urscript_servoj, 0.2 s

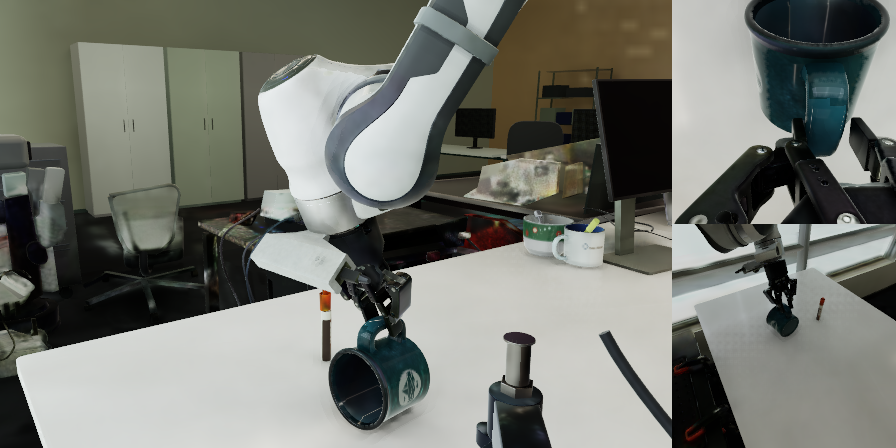R joints 25 21 -8 -123 -33 134 124, 545 87 126, 6 -41 -91, 99 14 0, 37. Camera 12 531 408, 80 -56 -21, -57 -82 0
servoj([0.4322, 0.3690, -0.1358, -2.1474, -0.5700, 2.3442, 2.1561])
rq_move(145)

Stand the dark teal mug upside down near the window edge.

servoj([0.2673, 0.3047, -0.0624, -2.2376, -0.2882, 2.5059, 1.8613])
rq_move(144)
